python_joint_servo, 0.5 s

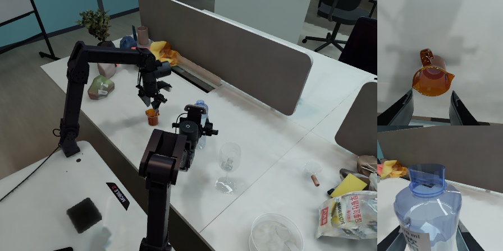R joints 35 105 47 55 1 -2, 426 -17 164, 83 56 -8, 56 -83 0, 55. L joints -12 111 95 -73 0 -20, 365 226 93, -1 -1 -100, 14 -99 1, 46. Camera -101 -564 838, 47 55 -69, 76 -65 0
right.servo_j([0.617, 1.826, 0.818, 0.960, 0.023, -0.033])
right.gripper.move(0.055)
left.servo_j([-0.207, 1.943, 1.665, -1.268, 0.002, -0.343])
left.gripper.move(0.046)

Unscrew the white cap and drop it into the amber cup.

right.servo_j([0.622, 1.794, 0.760, 0.995, 0.019, -0.025])
right.gripper.move(0.088)
left.servo_j([-0.090, 1.263, 1.154, -1.007, -0.030, -0.049])
left.gripper.move(0.048)
